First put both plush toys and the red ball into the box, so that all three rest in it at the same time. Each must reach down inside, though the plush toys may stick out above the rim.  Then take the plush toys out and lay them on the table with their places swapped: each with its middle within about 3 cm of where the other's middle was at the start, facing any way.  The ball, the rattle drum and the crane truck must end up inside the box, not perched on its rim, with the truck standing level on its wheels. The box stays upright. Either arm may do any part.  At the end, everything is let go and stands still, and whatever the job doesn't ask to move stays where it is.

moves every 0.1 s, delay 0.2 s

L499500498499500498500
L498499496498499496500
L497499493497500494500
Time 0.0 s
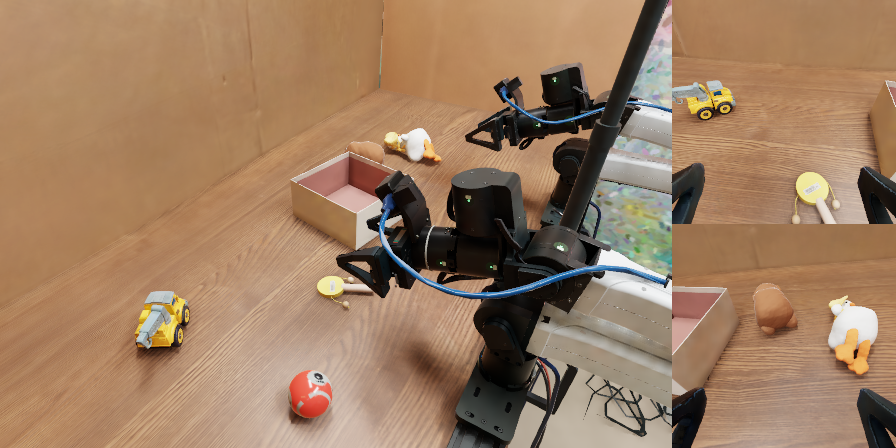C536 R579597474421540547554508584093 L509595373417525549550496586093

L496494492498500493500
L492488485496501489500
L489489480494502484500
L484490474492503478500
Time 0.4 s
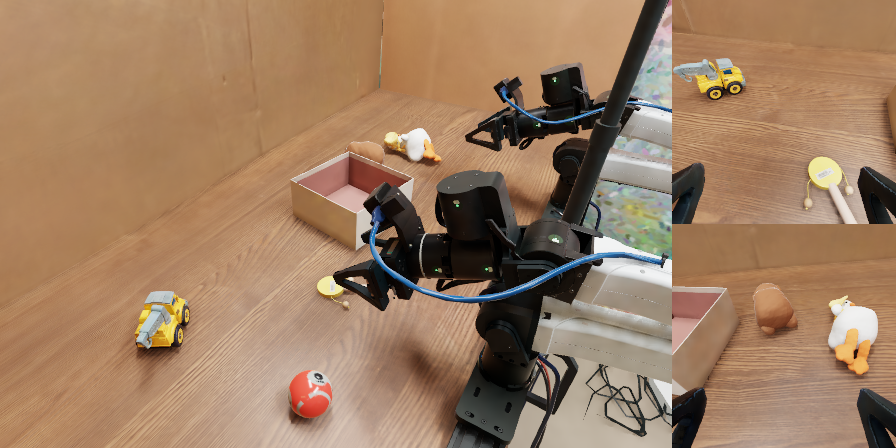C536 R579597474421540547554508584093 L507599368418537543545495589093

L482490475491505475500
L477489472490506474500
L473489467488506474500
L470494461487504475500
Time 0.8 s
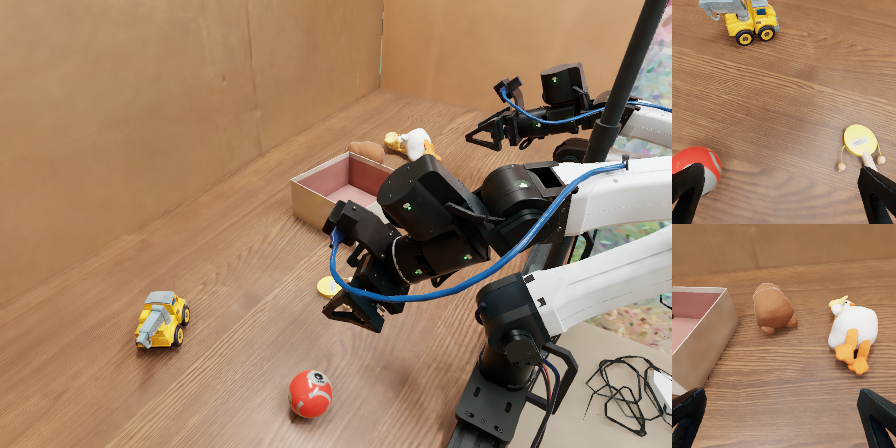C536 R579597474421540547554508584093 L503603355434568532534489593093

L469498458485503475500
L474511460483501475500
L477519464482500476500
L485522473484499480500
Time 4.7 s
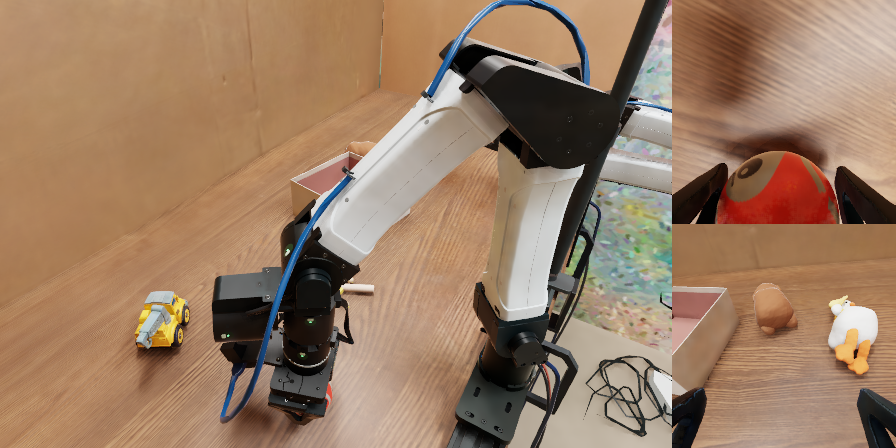C536 R579597474421540547554508584093 L492634335492599507516495599065

L502501500500500500462
L501501500500500500462
L500500500500500500479
L500500500500500500480
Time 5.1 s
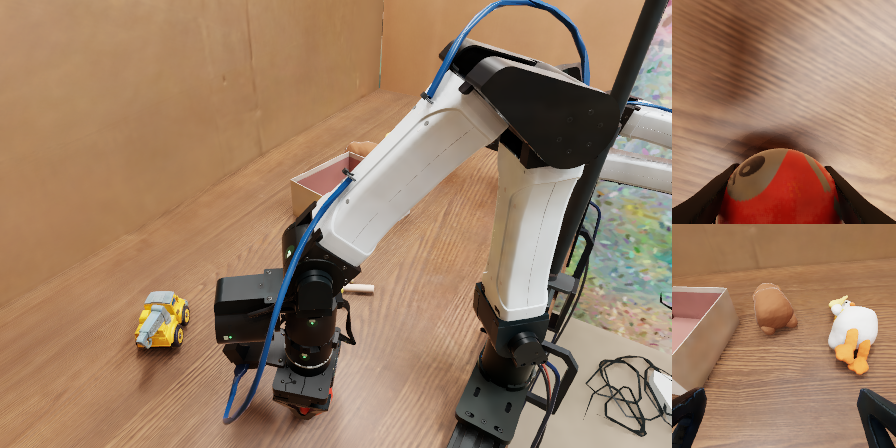C536 R579597474421540547554508584093 L493635335493599507516495599049

L500500500500500500480
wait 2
L499485500500501502490
L497469500500501503490
L500454514500504502490
L495444527500507504490
R499497502 L498450549501509504490
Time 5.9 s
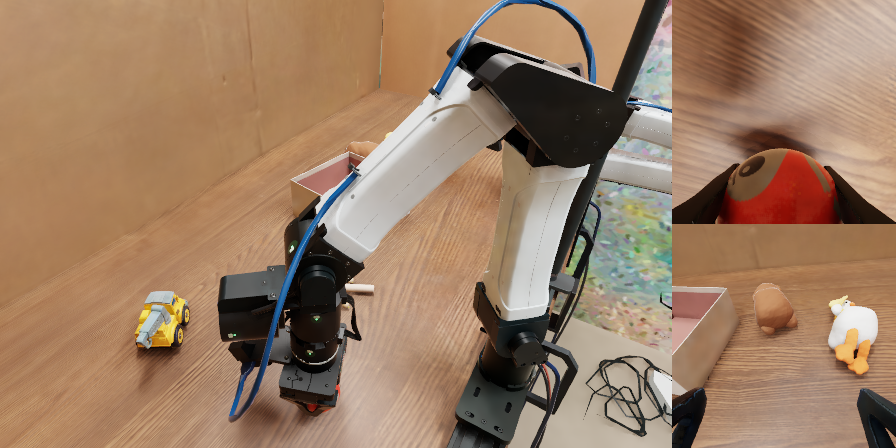C536 R579597474421540547554508584093 L496632336496600507516494598048

R497495505499500499500 L505460564502509503476
R496495506 L512470573502507499482
R496494506498499498500 L515474576502505497482
R494490508498498498500 L515474578503504497482
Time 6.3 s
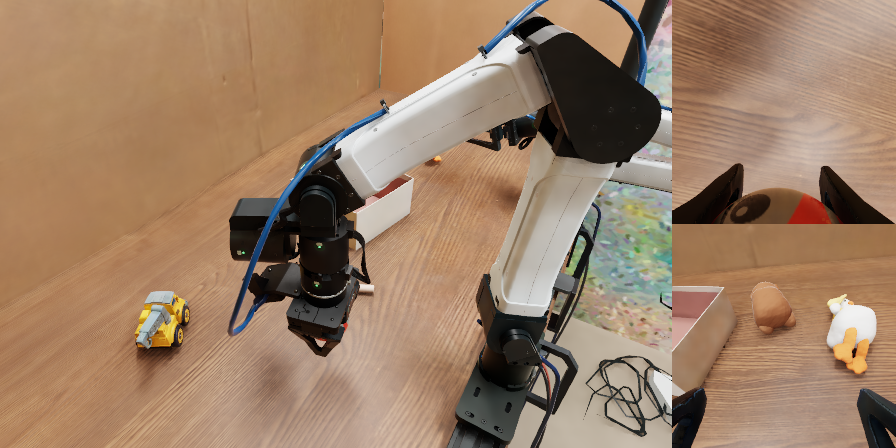C536 R579598475422541548555508583093 L501619352500600507530493595046

R492488511497498498500 L516475579504503496490
R487489518495497495500 L518476580504503495489
R484490524492496492500 L520476580504503495490
R481491531489496489500 L521475581504503495490
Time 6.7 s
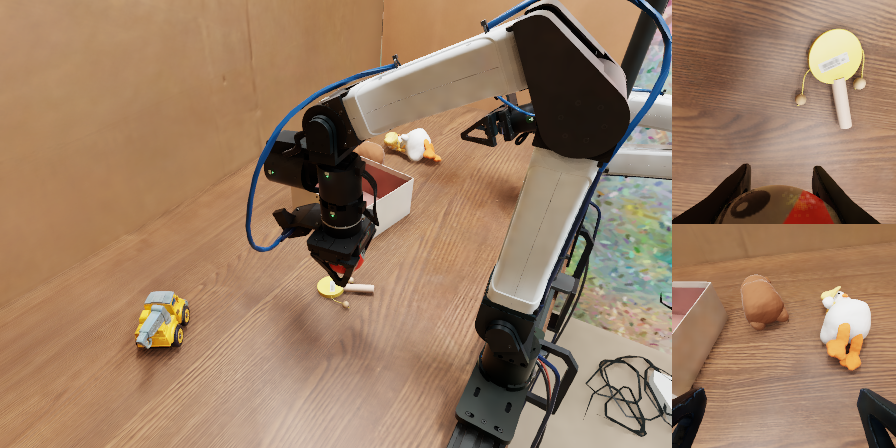C536 R578598479426548547558509581093 L508613376506600507542491590038

R480492534488495488500 L522475581504504494490
R477489540488495488500 L523476582503504494490
R475488544487496487500 L524476582503505494490
R474488547487496486500 L524477581504505494490
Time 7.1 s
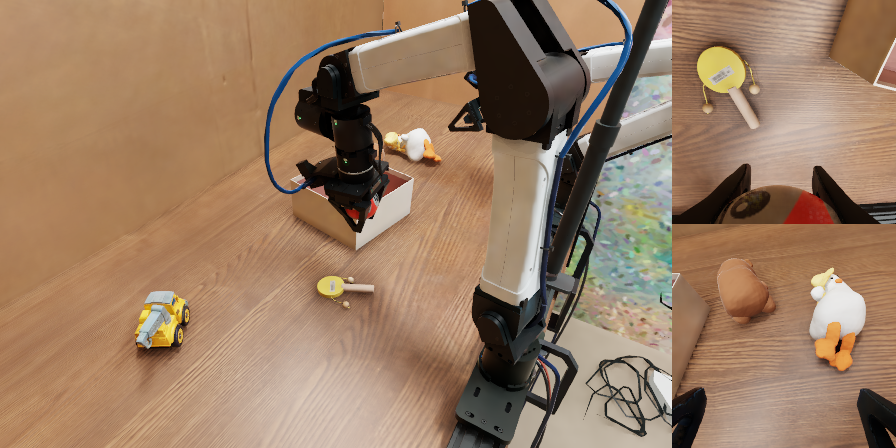C536 R573598491435566538560513579093 L516606402513599507551487585038

R474488550487497486500 L524477579504506493490
R475488550488497487500 L523479573505506494490
R476490551489498488500 L523482569507506495490
R480503546490498487500 L521494560507505495490
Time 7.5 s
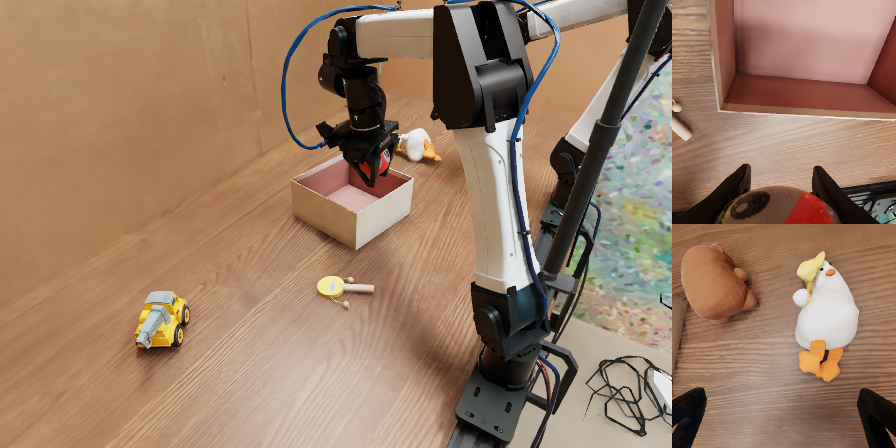C536 R566598505451585520561517577093 L523600428519598506558484580038

R483514543490498486500 L520506554507505495490
R490524530491499487500 L516519535502505494490
R495527521493499489500 L512526519498504494490
R500516511497500493500 L508516509498503495490
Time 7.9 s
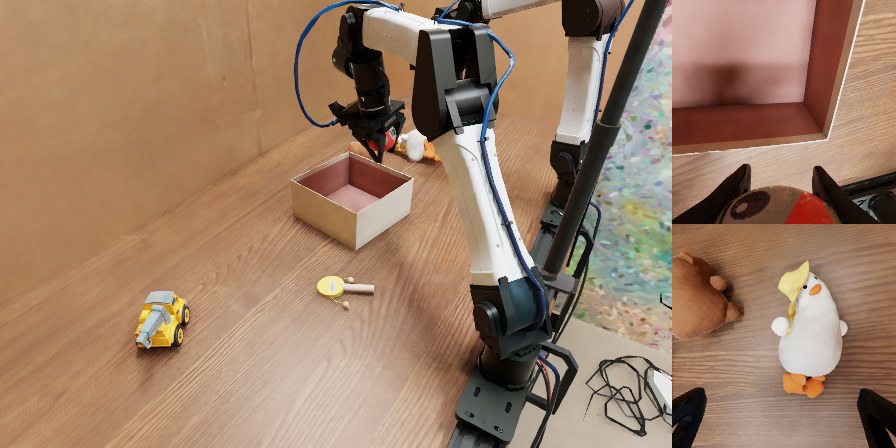C536 R559601518466594504563520575093 L528600447523597511563477574038

R500506508 L505504507500502497490
R500499506 L505496506502502499490
R499498505 L505494506503502499490
R499498505 L505495505502502499490
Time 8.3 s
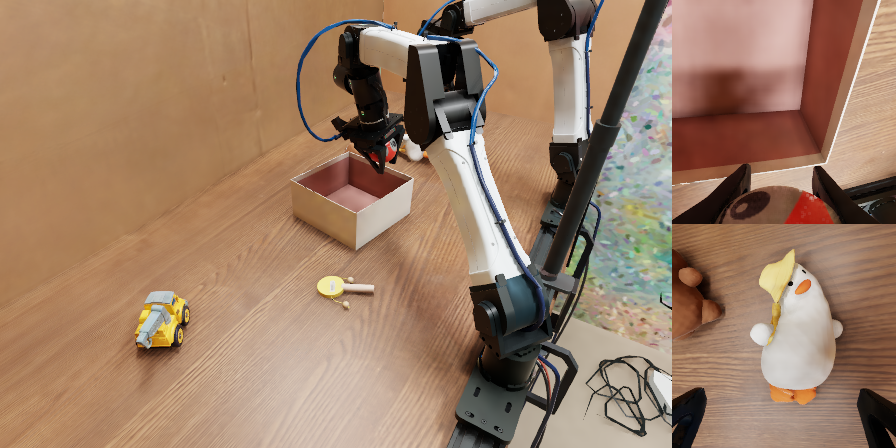C536 R559607521473596499564519574093 L530607449527596506563477574038

R499498505 L505495504502502499490
R499500503 L505496504
R500502501 L504499502
R501502500 L502499501
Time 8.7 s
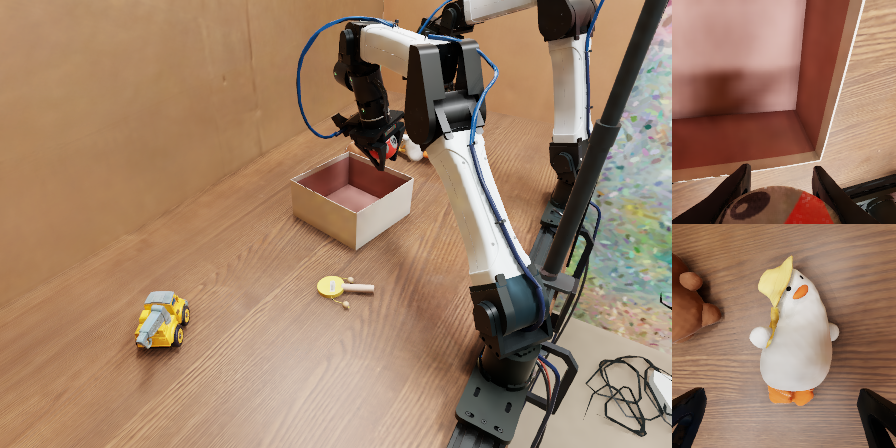C536 R558606522473596500564518574093 L530606450527596508563476574038

R500501500
hold
hold
hold
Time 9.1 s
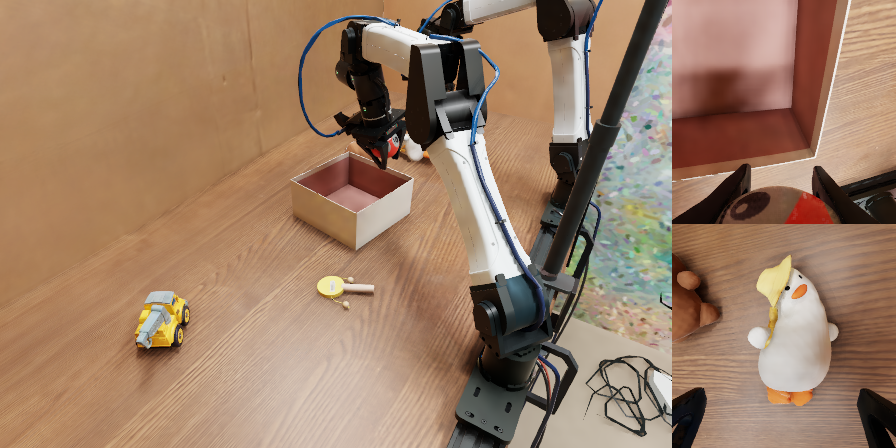C536 R558606522473596500564518575093 L531605450528596508564475573038

hold
R501512499499500499500 L500507498500499500490
R502524497497499498500 L499513495500498500490
R502538496496499497500 L500527493
R504548493495499496500 L500529493
R503546492495499496500 L500531493501498500490
R503540491496499497500 L500533493500498500490
